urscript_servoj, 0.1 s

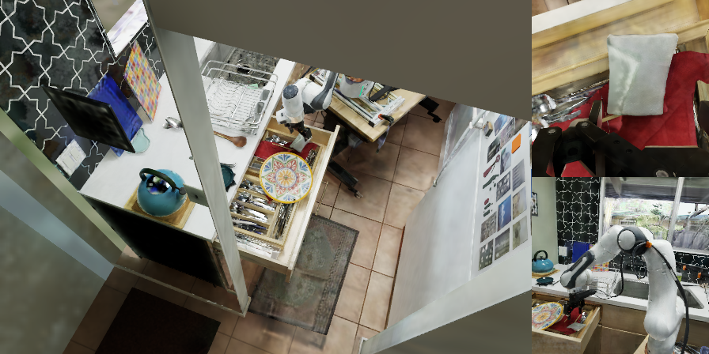R joints -1 16 8 -125 6 133 -8, 516 82 180, -15 9 -98, -15 98 11, 88. Camera 1392 833 1693, -34 -39 -86, -75 66 -1
servoj([-0.0100, 0.2713, 0.1315, -2.1739, 0.1116, 2.3172, -0.1335])
rq_move(0)

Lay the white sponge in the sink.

servoj([-0.0013, 0.2708, 0.1217, -2.1712, 0.0953, 2.3023, -0.1134])
